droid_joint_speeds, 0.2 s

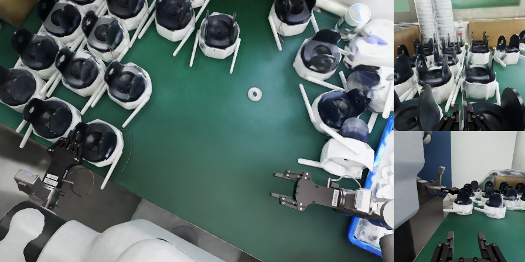R joints 35 67 -65 -91 68 -28 78, 283 -125 182, -24 97 1, 97 24 0, 38. L joints 82 6 -18 -120 -26 -43 -9, 170 383 111, 99 14 -8, 14 -99 0, 12. Camera 163 23 965, 19 10 -98, 46 -89 0

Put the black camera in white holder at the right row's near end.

[0.00, 0.00, 0.00, 0.00, 0.00, 0.00, 0.00, 0.45, 0.00, -0.01, 0.01, -0.01, 0.03, 0.03, 0.02, 0.51]
